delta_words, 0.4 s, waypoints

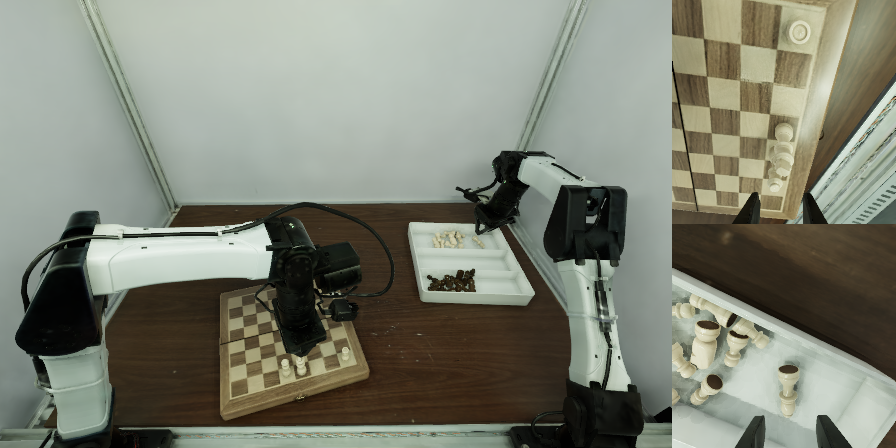R 422 594 704, -9 98 20, 91 0 41, 33. L -69 537 311, -2 100 -1, 40 0 -92, 26. Camera 656, 0 63 78, 100 1 0

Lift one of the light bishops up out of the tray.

R left 4 down 15 away 6 tipaway 0 open 1 L close 1
